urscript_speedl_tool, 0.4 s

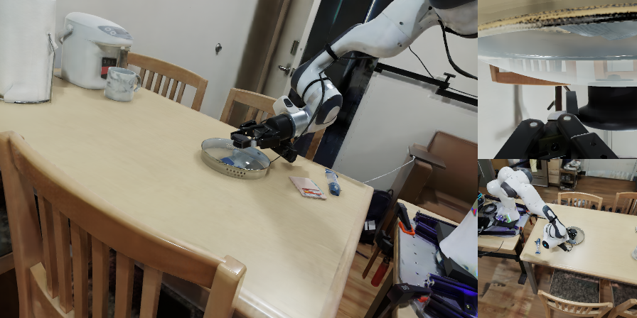R 82 290 868, -80 33 -51, 54 0 -84, 55. Camera 363, 10 37 92, 96 -27 0

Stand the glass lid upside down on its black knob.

speedl(in_tool([-0.077, 0.005, -0.025, -0.01, 0.00, 0.05]), a=5)
rq_move(213)
